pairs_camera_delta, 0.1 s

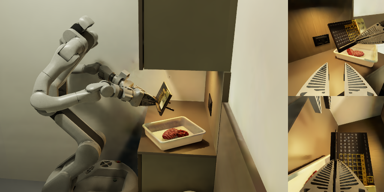R 67 38 1775, 82 23 53, 42 -87 -27, 5. L 2 1 1940, 82 49 -29, -51 42 -75, 47. Camera 822, 0 -94 -34

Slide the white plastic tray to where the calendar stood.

R: position x=-9 y=+8 z=-53 rotation rx=+0.5 ry=+3.0 rz=+1.6 grip=-5 | L: position x=+6 y=+26 z=-56 rotation rx=+2.9 ry=+7.5 rz=+1.3 grip=+1
